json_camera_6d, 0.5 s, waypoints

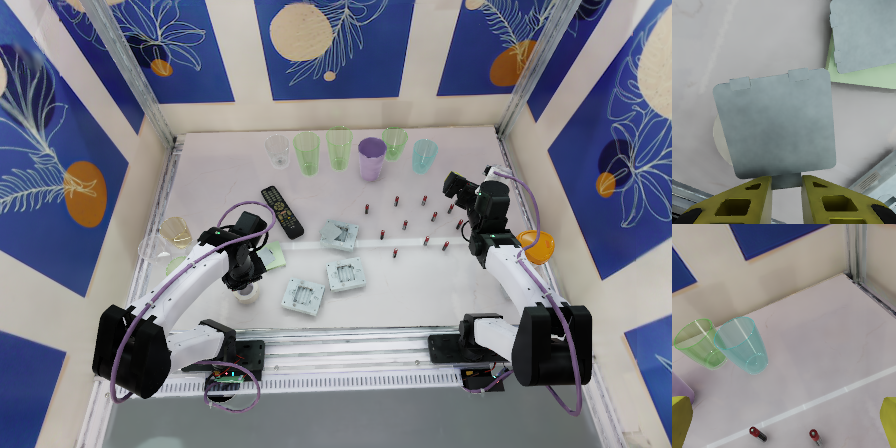R 351 -104 953, 14 -63 77, 93 35 11, 93. L -224 142 948, -5 39 92, 88 -42 23, 13. Camera 971, -1 -52 -86
{"right": {"position": [0.351, -0.104, 0.953], "rotation": [0.338, -0.699, -0.631, 0.931, 0.348, 0.114], "gripper": 0.093}, "left": {"position": [-0.224, 0.142, 0.948], "rotation": [-0.475, -0.819, 0.324, 0.879, -0.419, 0.227], "gripper": 0.013}}

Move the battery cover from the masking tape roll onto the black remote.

{"right": {"position": [0.351, -0.104, 0.952], "rotation": [0.338, -0.698, -0.631, 0.931, 0.347, 0.114], "gripper": 0.093}, "left": {"position": [-0.214, 0.076, 0.975], "rotation": [-0.449, -0.825, 0.342, 0.891, -0.386, 0.238], "gripper": 0.000}}
